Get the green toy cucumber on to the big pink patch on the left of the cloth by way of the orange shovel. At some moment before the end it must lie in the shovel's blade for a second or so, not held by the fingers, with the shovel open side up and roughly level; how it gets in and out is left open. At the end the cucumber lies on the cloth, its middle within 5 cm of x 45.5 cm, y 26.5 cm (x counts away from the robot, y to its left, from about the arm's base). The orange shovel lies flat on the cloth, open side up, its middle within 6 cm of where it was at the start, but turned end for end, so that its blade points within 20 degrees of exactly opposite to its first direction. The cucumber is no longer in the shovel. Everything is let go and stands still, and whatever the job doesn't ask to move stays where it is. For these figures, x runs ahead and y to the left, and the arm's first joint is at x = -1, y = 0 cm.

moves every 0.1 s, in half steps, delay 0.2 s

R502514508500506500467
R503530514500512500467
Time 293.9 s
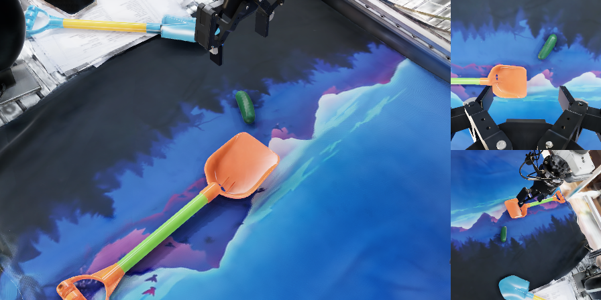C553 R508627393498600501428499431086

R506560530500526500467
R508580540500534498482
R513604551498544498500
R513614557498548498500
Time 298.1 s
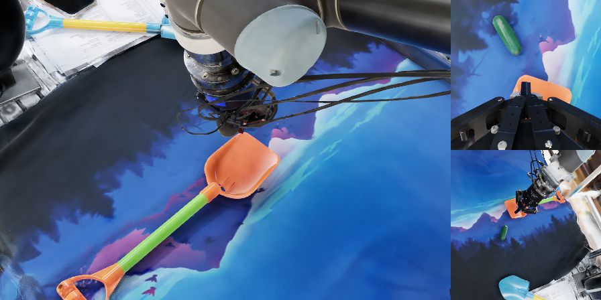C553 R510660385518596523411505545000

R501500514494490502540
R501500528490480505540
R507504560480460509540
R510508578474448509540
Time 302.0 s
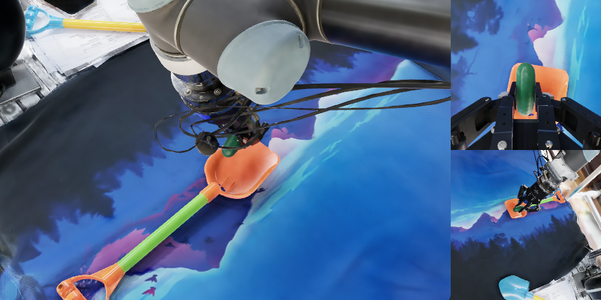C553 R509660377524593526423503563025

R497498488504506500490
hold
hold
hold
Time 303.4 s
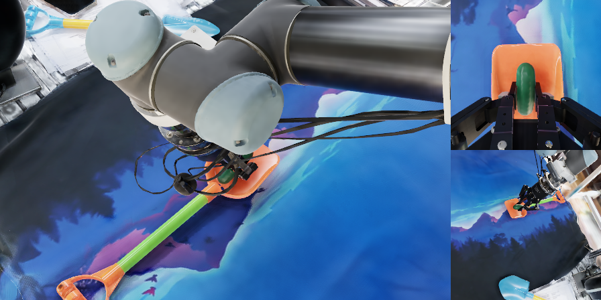C553 R508669371530591528431501572025

R500502500500500500514
hold
hold
hold
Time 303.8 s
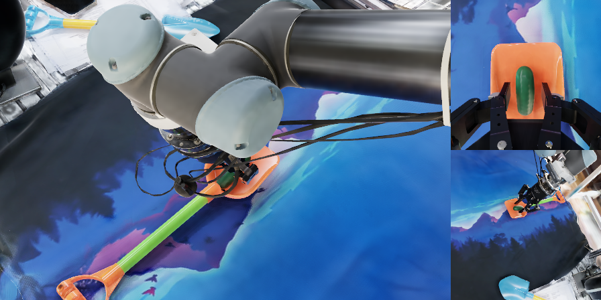C553 R508670371530591528431500572044

R494484492
R485464485
R454456454
R428462432
R409486411500498500507
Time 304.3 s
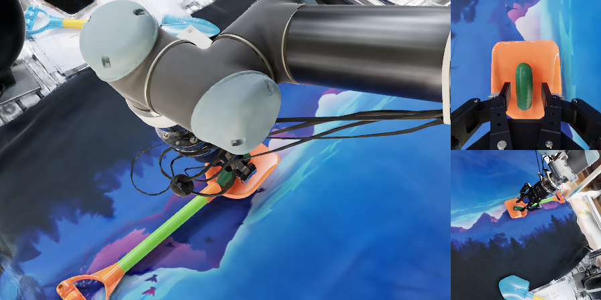C553 R506667369530591528431501573044

R409502411500498500507
R428512428500498500507
R447508447
R477504475
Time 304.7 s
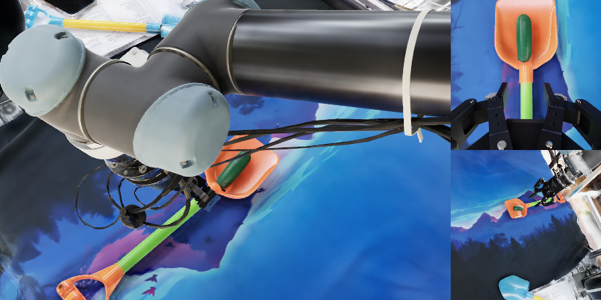C553 R491664355530591528430500572051

R487500489
hold
hold
hold
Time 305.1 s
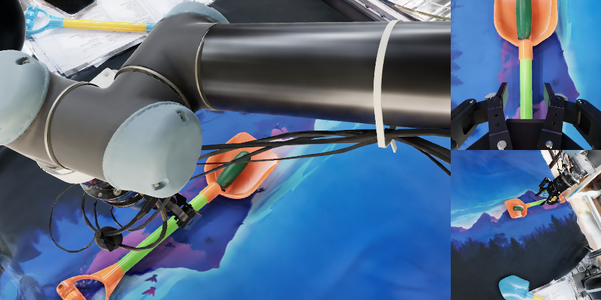C553 R487665350530591528430500572051

hold
R500514500
R500528502
R502538502
R502538502
R502532500
R500528500
R500514500500502500460
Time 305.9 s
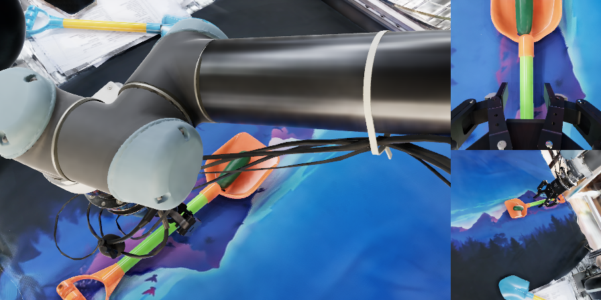C553 R487671350530591528430500572051

R500506500500502500460
R500500500500500500460
R500500500500500500463
R500500500500500500478
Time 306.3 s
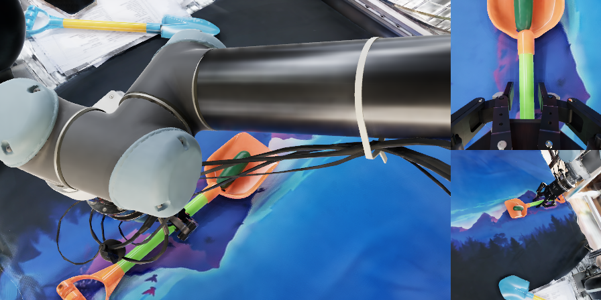C553 R487673350530591528431500572029

R502500500500500500481
R502500500500500500481
R502500500500500500481
hold
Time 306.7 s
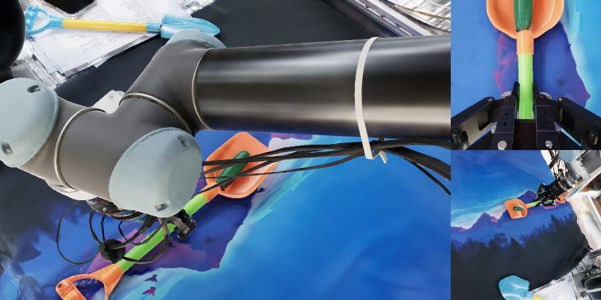C553 R486673350530591528431500572019

hold
R500484500500506500490
R500470500500510500490
R500462500500538500490
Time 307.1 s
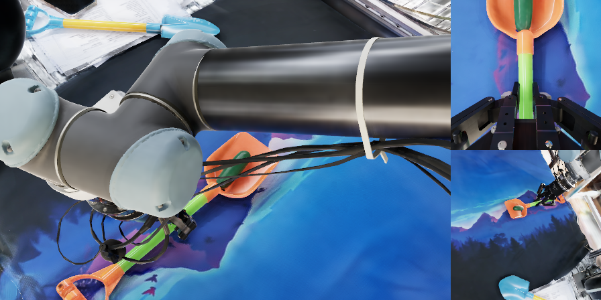C553 R487673350530591528431500572019

R502468502500560502490
R504472506500590502490
R509474510500600500490
R515478521500608500490
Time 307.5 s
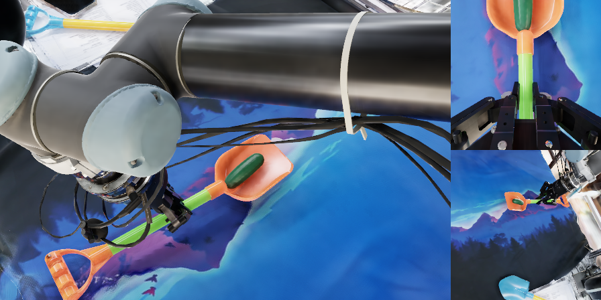C553 R487668350536591519452500588019

R522482531500606500490
R528486539500606500490
R528488541500606498490
R528490543502606502490
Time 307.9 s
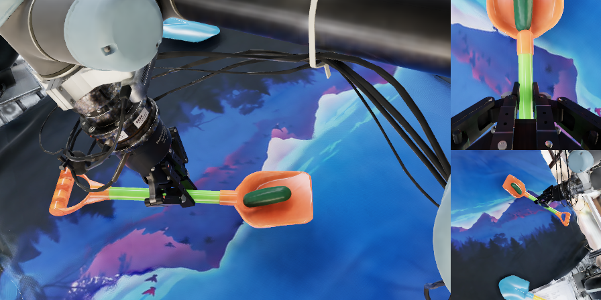C553 R490664354540591493516500599019

R526490543504606504490
R526488545511606509490
R526488545517604511490
R528488547525604511490
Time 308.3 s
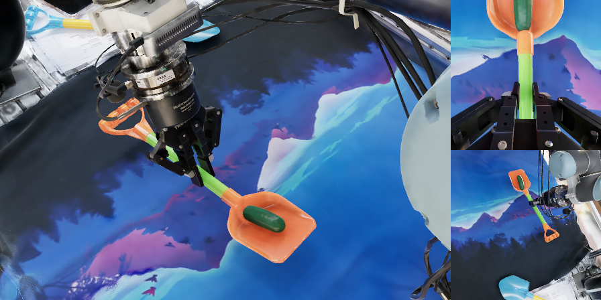C553 R496662362527592472574500567019

R526488547528602509490
R526488547530602504490
R528488547532602500490
R526488543530594494490
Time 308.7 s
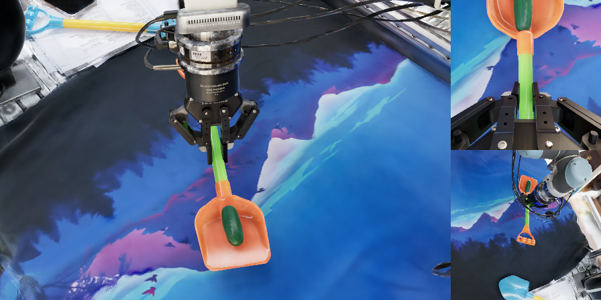C553 R501660370503597476600499509019

R526490541530586490490
R518492531520562491490
R513494521516546493490
R505496510506520496490
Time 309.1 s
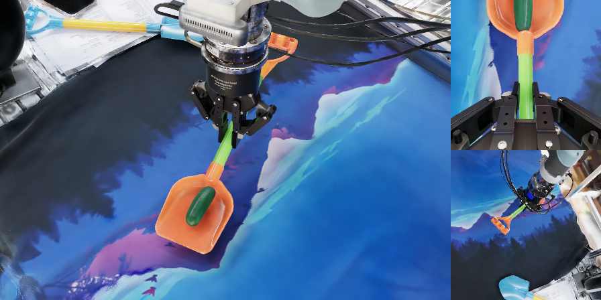C553 R505659377498600495588499453019

R502498504504508498490
hold
hold
hold
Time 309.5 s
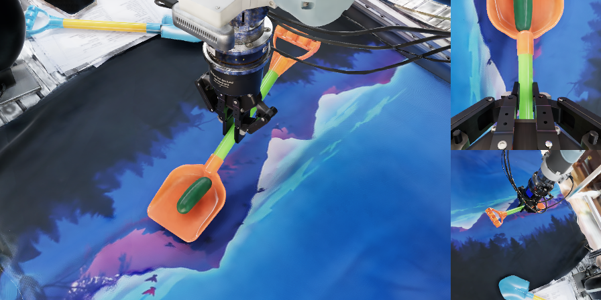C553 R507658379500600500581499441019

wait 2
R496488498508500496490
R494480494516500491490
R485462483529502480490
R481452477537502474490
R474444467542502470490
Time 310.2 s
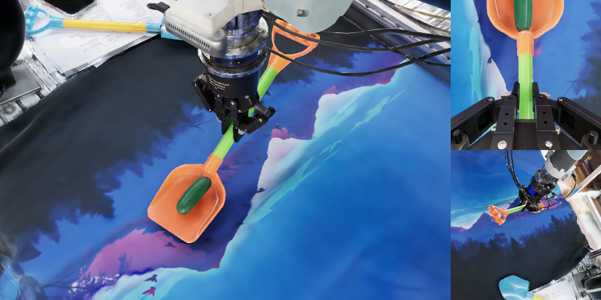C553 R506656379504600506581500441019

R472444465543500472490
R476456469533500476490
R481470477523500483490
R491486490510500491490
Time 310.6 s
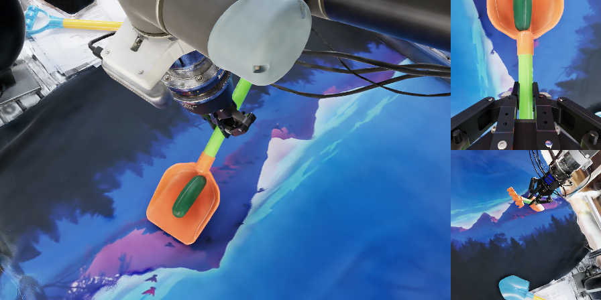C553 R502646373521593530580501440019

R496496494
hold
hold
hold
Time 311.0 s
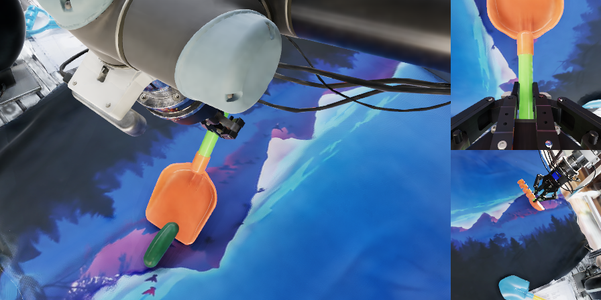C553 R500644371526589537580501441019

hold
hold
R511494513
R519488527
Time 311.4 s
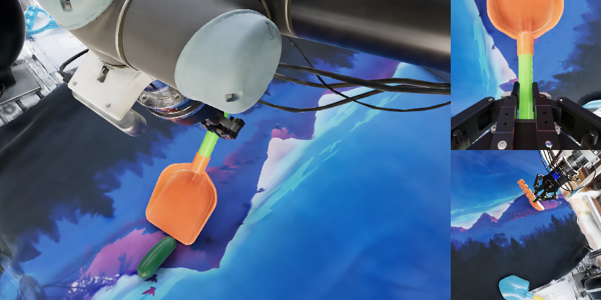C553 R500644371526589537580501441019

R530482542498500500490
R530478546496500502490
R507492522485502511490
R484508493477504519490
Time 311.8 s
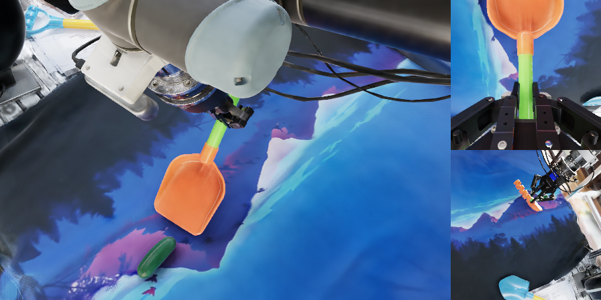C553 R504642376526590536580500441019

R458526464460508532490
R454530456450510541490
R447530451440512549490
R447532447439512551490
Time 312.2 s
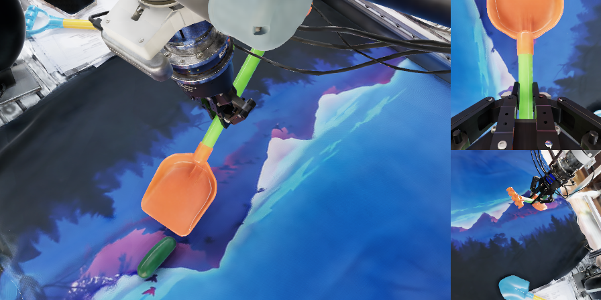C553 R501644374514597519578500438019

R439536439439514553490
R432542433441516553490
R422552424464518534490
R416558420485520515490
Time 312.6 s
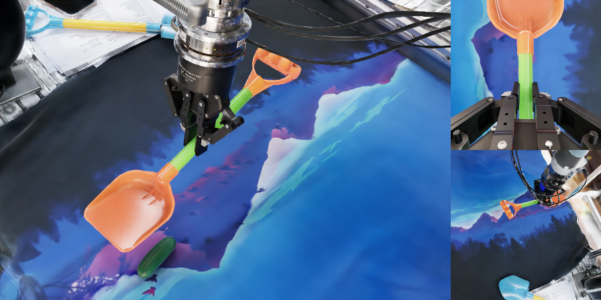C553 R490650364482597481573500432019

R426568430500516500490
R443574445500512500490
R471572473
R487568487
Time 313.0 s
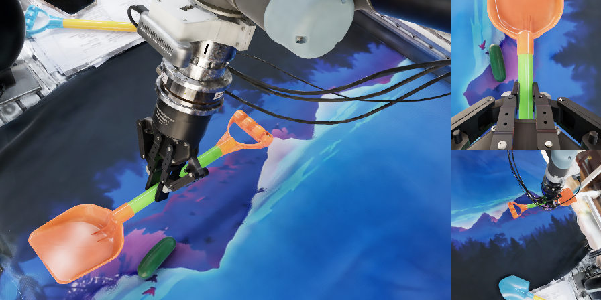C553 R477661351469591473565500424019

R500548500
R500536500
R500516500500500500533
R500510500500500500533
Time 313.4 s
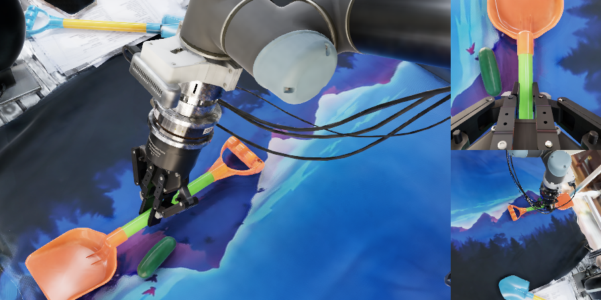C553 R474671348469591474564499423019

R500502500500500500533
R500502500500500500525
R500502500500500500513
hold
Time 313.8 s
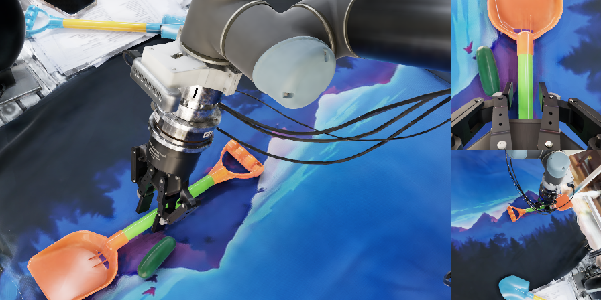C553 R474673348469591474564499423044

hold
hold
R502482502
R502464502
R506422506
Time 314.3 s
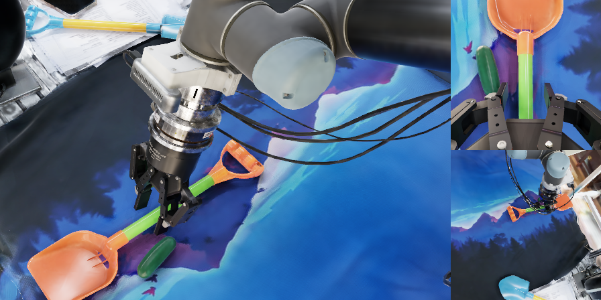C553 R474673348469591474564499423051

R506396508
R509380510
R509382510
R506408508
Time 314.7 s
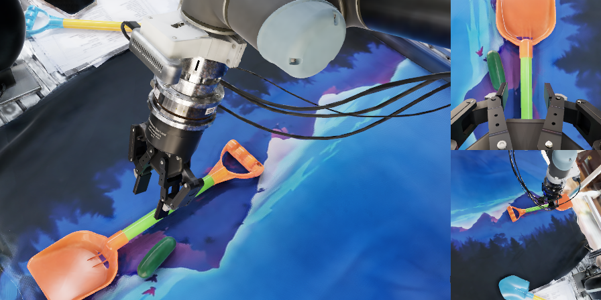C553 R475660349469591473564499423051

R504432506
R502470502
R502484502
hold
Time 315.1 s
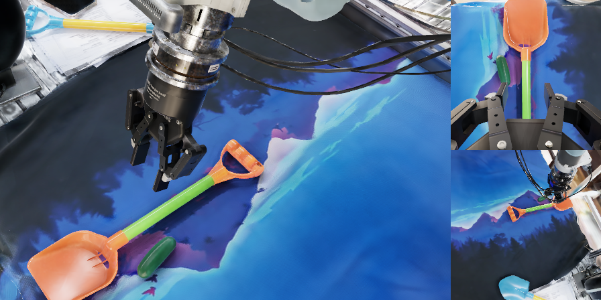C553 R476645350469591473564499423051

hold
hold
hold
hold
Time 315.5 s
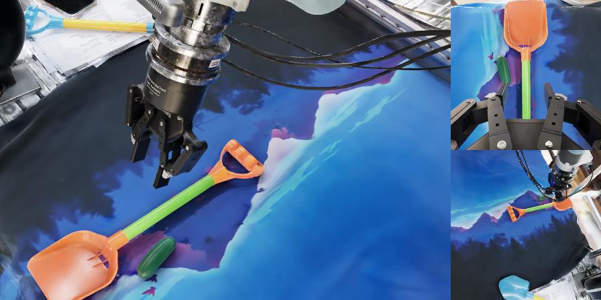C553 R477644350469591474564499423051

hold
hold
hold
hold
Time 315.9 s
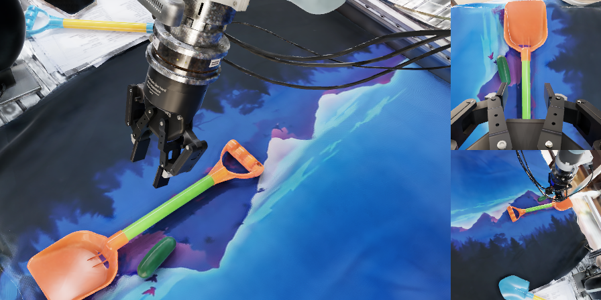C553 R477644350469591474564499423051

hold
hold
hold
hold
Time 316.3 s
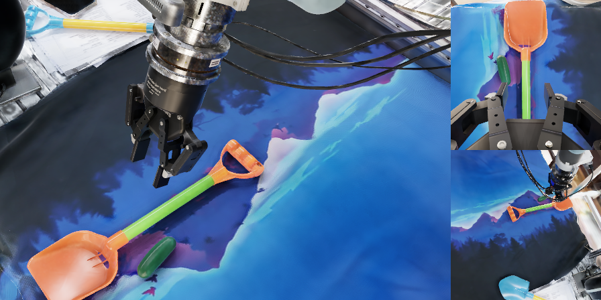C553 R477644350469591474564499423051

done
